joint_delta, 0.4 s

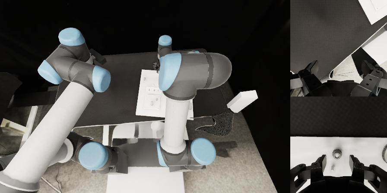R joints -181 -62 104 -131 -90 7, 592 -127 51, -1 0 -100, -14 -99 1, 46. L joints -204 -116 116 -88 -89 18, 331 257 312, -2 3 -100, -67 -74 -1, 85. Camera -96 3 949, 47 0 -88, -4 -100 -2

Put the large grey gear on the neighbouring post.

R501497498501500501501
